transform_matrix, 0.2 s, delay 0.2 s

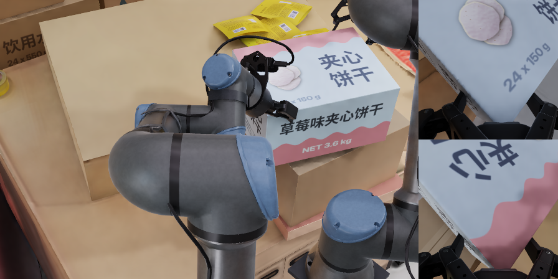R 400 -746 275, 6 59 -81, 89 33 31, 88. L 332 -397 274, 0 -61 -79, -90 -34 26, 88. Camera -373 455 1311, 52 -47 -71, -67 -74 0
right matrix: -0.446 0.893 0.059 0.400 0.738 0.330 0.588 -0.746 0.506 0.306 -0.807 0.275; gripper: 0.088
left matrix: 0.430 -0.903 0.003 0.332 -0.714 -0.342 -0.610 -0.397 0.552 0.260 -0.792 0.274; gripper: 0.088

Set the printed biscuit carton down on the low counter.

right matrix: -0.454 0.889 0.054 0.413 0.729 0.336 0.596 -0.716 0.512 0.309 -0.801 0.279; gripper: 0.087
left matrix: 0.424 -0.906 0.010 0.338 -0.704 -0.337 -0.626 -0.376 0.570 0.258 -0.780 0.284
